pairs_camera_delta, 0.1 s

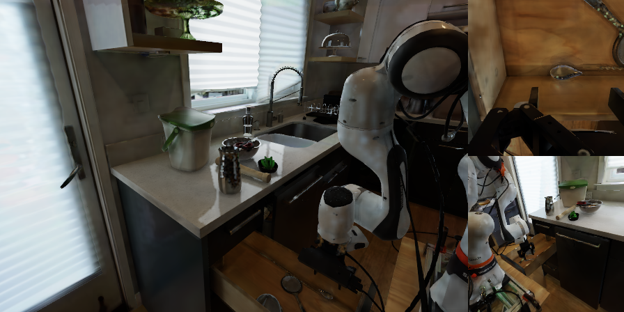R 306 400 742, 12 87 48, -73 -25 64, 76. Camera 428, 1 -93 -36

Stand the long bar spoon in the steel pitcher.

position x=+2 y=+21 z=+12 rotation rx=-0.1 ry=-0.1 rz=+0.0 grip=-1
